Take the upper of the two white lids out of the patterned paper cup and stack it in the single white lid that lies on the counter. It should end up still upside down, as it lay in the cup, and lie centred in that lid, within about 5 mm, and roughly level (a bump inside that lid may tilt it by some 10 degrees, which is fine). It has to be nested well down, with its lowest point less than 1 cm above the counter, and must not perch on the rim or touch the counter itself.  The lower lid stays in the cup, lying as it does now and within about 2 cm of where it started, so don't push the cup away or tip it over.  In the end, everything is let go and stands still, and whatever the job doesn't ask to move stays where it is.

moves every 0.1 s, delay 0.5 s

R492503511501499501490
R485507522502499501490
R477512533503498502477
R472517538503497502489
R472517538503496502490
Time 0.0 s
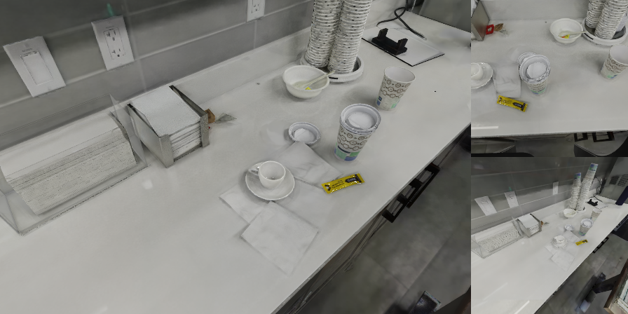C547 R618593361451564559578501563073

R472518538504496502492
R472519537504496502481
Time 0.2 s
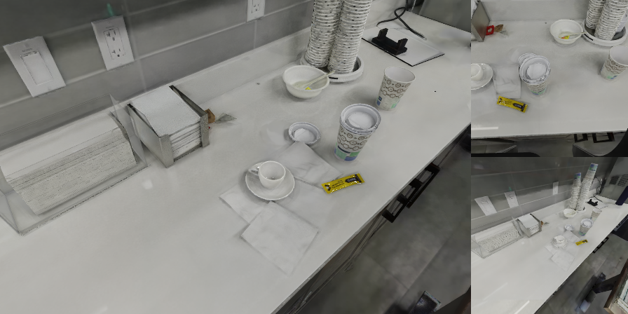C547 R617593361451563560578501563063

R474519535504496502491
R482514525503497502509
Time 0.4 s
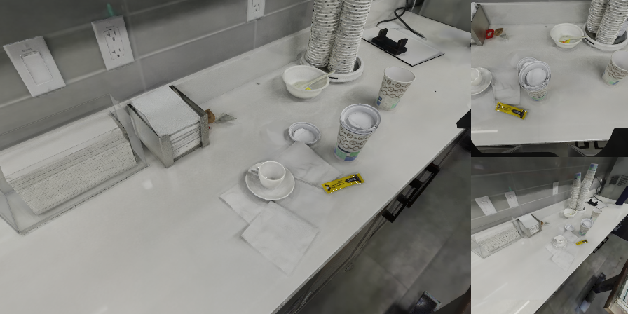C547 R614595366450562560577501563047

R485514521502497501493
R486514518502497501493
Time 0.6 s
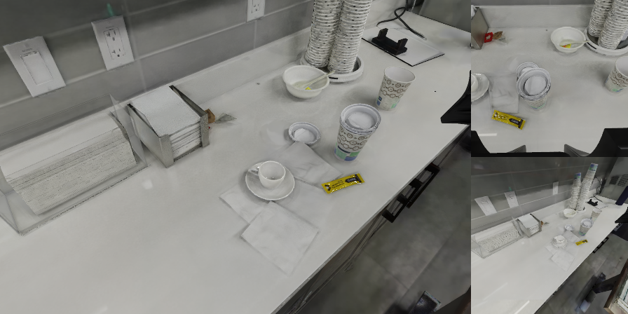C547 R610597372449561561577501564043

R486517518501497501500
R487519517
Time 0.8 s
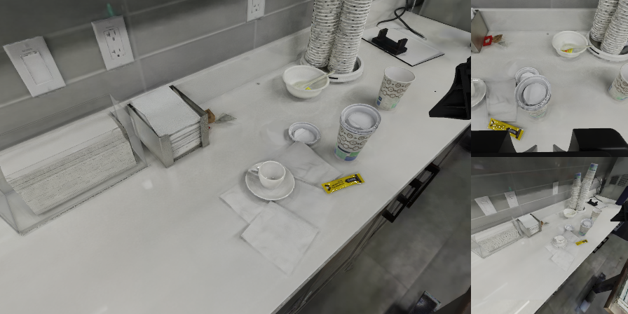C547 R606600377447559561576500565025

R491517513
R492516510
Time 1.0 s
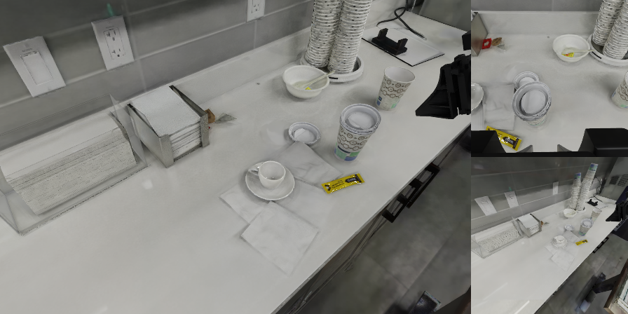C547 R603601381446557562575500566028

R493515509500498499500
R493514509
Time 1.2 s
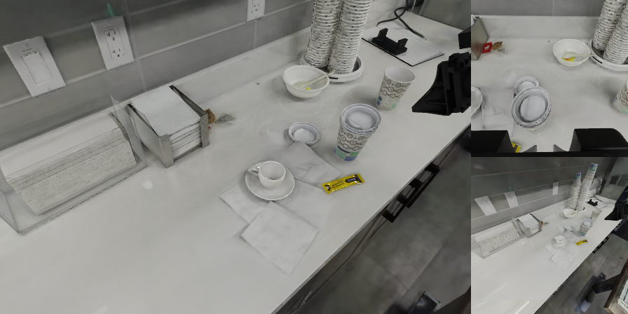C547 R601602383445555562575500566021

R493515509
R494517508
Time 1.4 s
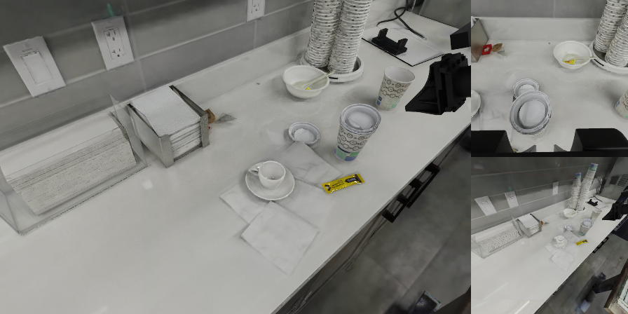C547 R599603386444555562575500567022

R494518507499498499500
R496516505
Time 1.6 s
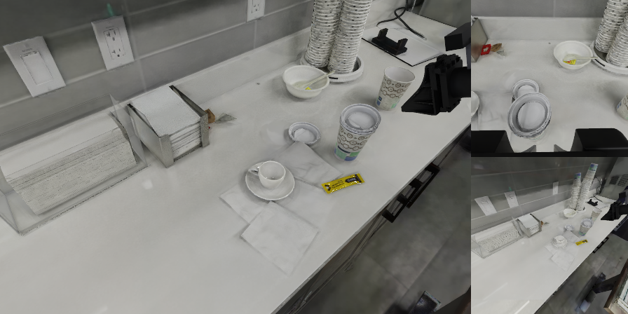C547 R598604387444555562574500567022

R497514503
R499515502497498498500
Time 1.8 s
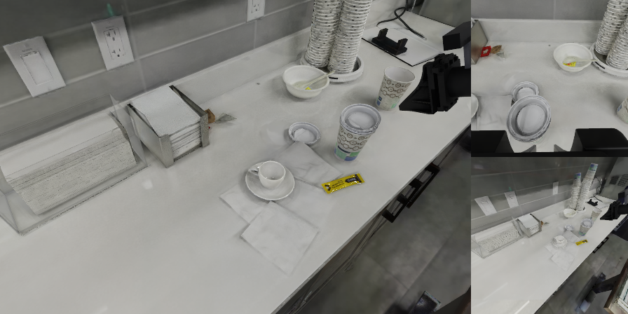C547 R597604388443553563574500567022

R500517501497499497500
R500517501497499497500
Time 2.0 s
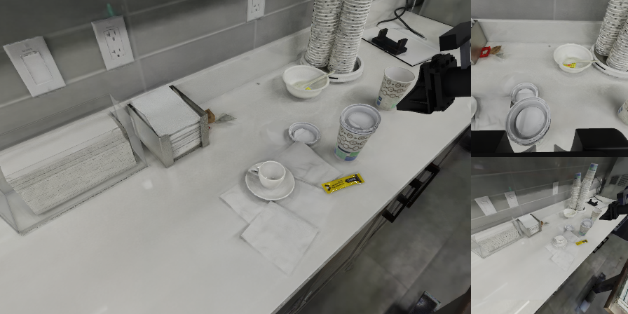C547 R597605389443553563574500567022

R499517501497499497500
R499516500497499497500
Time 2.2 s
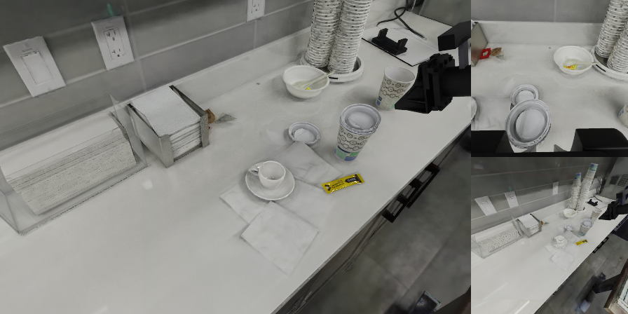C547 R596605390443552563574500567022

R500512500497499498500
R500506499
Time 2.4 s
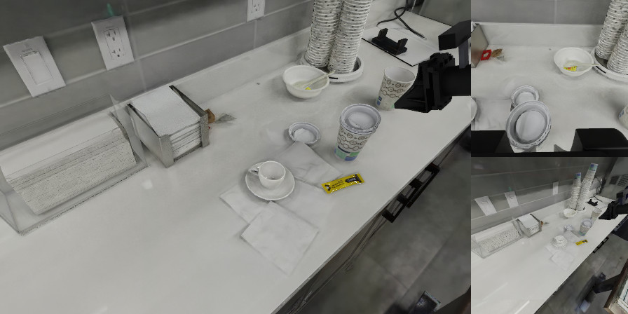C547 R596605390442551563574500568022

R501502499
R501500498
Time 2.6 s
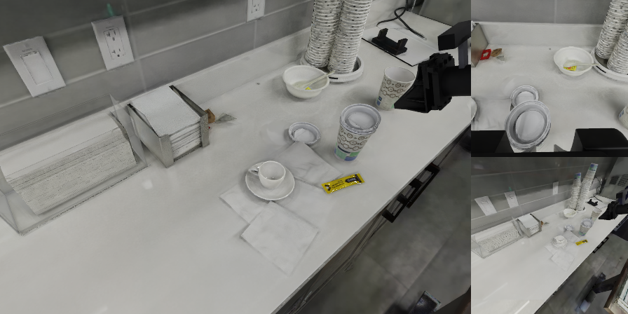C547 R596605390442552563574499568022

hold
hold
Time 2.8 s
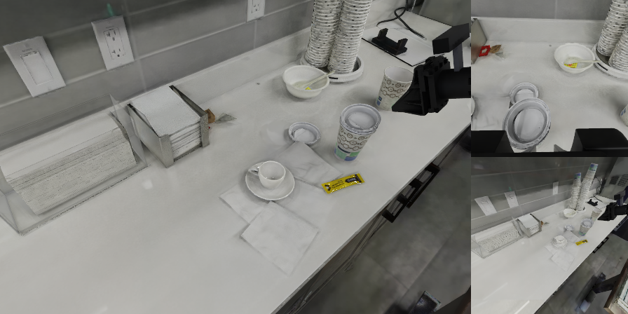C547 R596608390443554562573499568022

hold
hold
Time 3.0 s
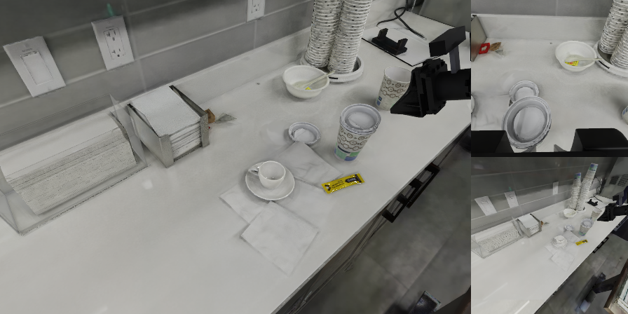C547 R596609390443554561573500568022

hold
hold
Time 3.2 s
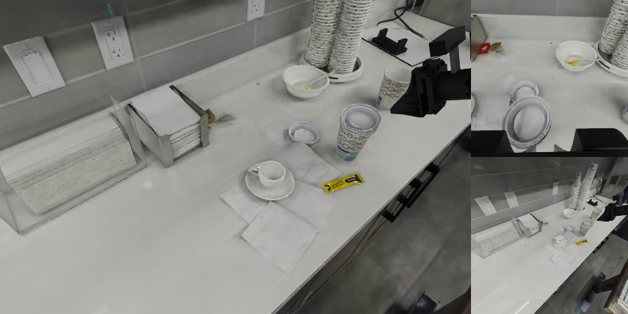C547 R596609390443554561573500568022

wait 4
R494501509
R487503517500500500500
R482506524499500499500
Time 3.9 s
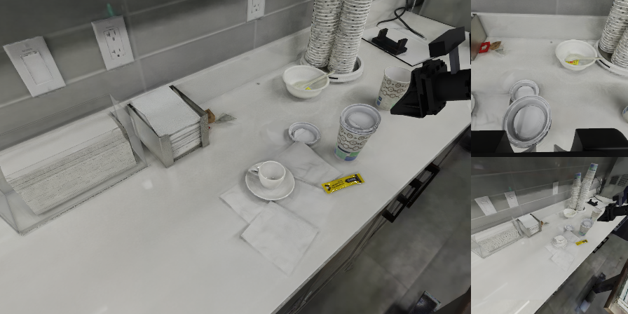C547 R596609390443555561573500568022

R479507528
R482508524
R485508520
R488507515
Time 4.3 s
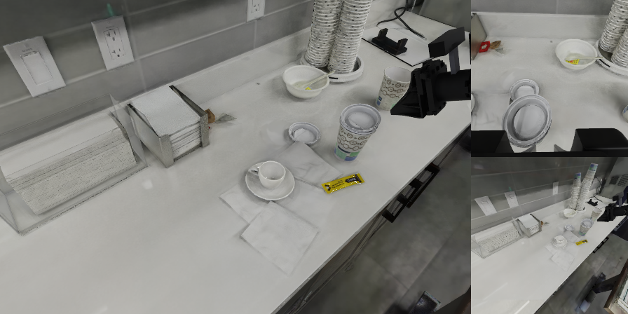C547 R595610391443555561573500568022

R489507514
R491504512
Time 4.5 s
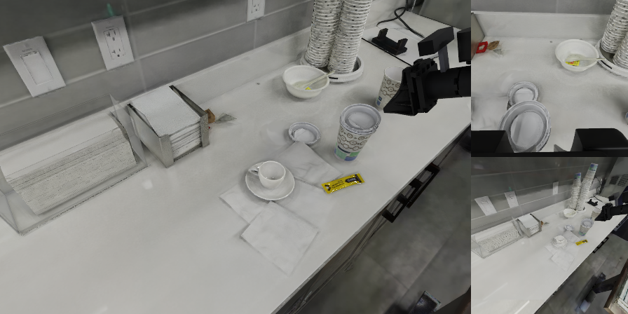C547 R592611394443556560573500568022

R492501512503501502500
R493499511504501502500
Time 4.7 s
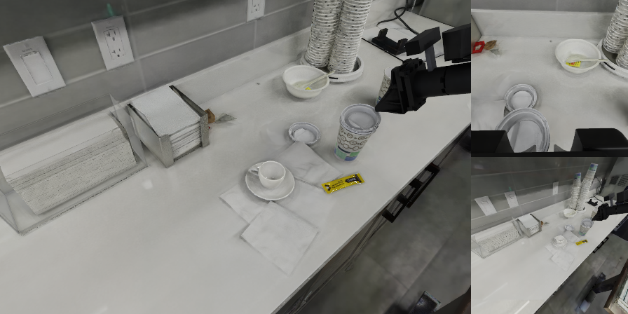C547 R590614398444557560573500568022

R493500510504501502500
R494501510503501502500
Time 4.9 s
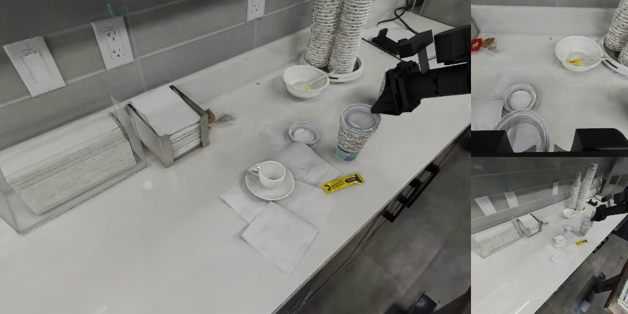C547 R589617399445559559573500568022

R495503509503501502500
R496504509
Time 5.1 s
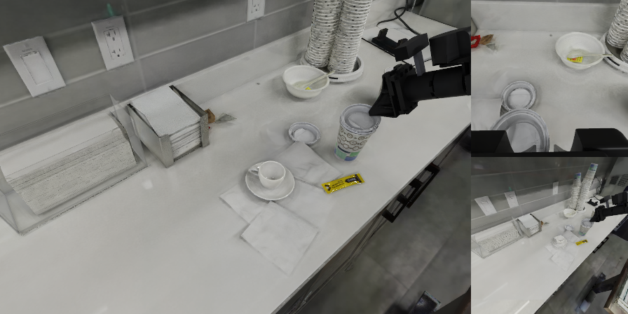C547 R589618399445560558573500568022

R496505508
R496502507502501501495
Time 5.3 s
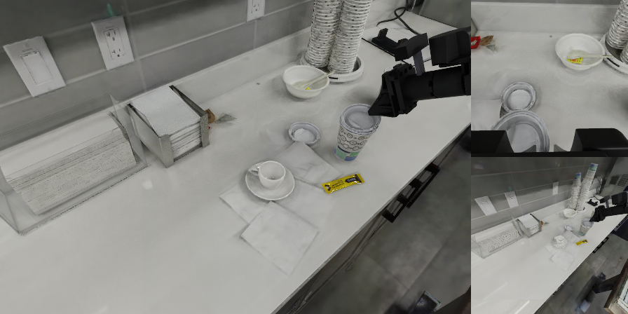C547 R589618400445559559573500568022

R495500507502501501495
R495500507502501501495
